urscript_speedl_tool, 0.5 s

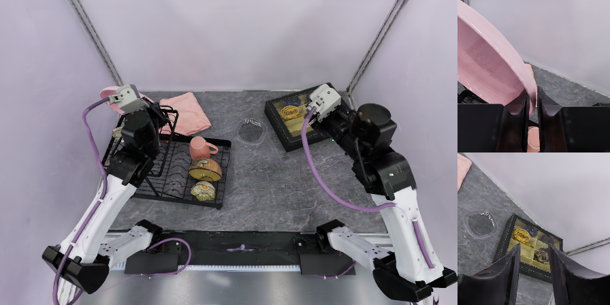R 214 522 434, -42 16 89, 72 -54 43, 34. L -239 580 498, -20 7 98, 91 -34 21, 7. Camera 969, -2 87 50, 100 2 0

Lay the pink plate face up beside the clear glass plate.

speedl(in_tool([0.000, 0.000, 0.000, 0.00, 0.00, 0.00]), a=5) # right
rq_move(151) # right
speedl(in_tool([0.031, 0.019, -0.004, 0.00, 0.00, -0.01]), a=5) # left
rq_move(255) # left
